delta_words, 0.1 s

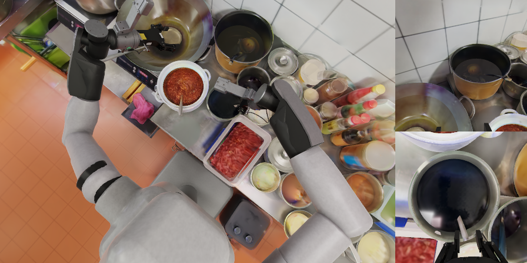R 172 816 250, -10 97 24, 46 -17 87, 25. L -97 704 459, 72 57 40, 48 1 -88, 70. Camera 1187, 0 99 16, 100 0 0

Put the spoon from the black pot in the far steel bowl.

R left 6 down 32 cw 1 tipright 2 open 1
